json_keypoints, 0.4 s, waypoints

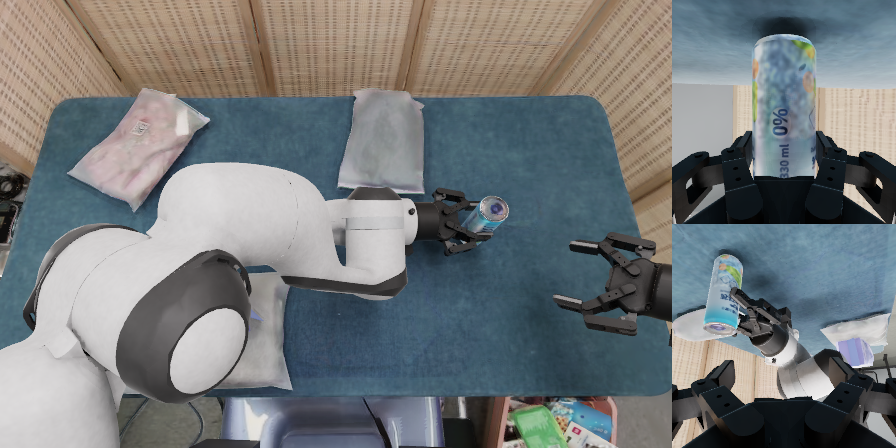R 391 -352 250, 34 74 -58, -91 42 0, 85. L 531 -287 97, 12 -97 -21, 99 13 -2, 52. Camera 230 3 851, 35 0 -94, 3 -100 1
{"right": {"points": [349.5, -440.7, 319.8, 438.1, -373.9, 250.3, 343.2, -329.9, 250.3]}, "left": {"points": [515.8, -170.2, 122.2, 566.3, -281.9, 96.5, 495.3, -291.4, 97.9]}}

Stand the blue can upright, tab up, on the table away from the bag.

{"right": {"points": [349.5, -440.8, 320.0, 438.2, -374.0, 250.6, 343.1, -330.0, 250.5]}, "left": {"points": [517.3, -171.9, 106.3, 583.5, -282.6, 83.9, 479.6, -295.3, 84.0]}}
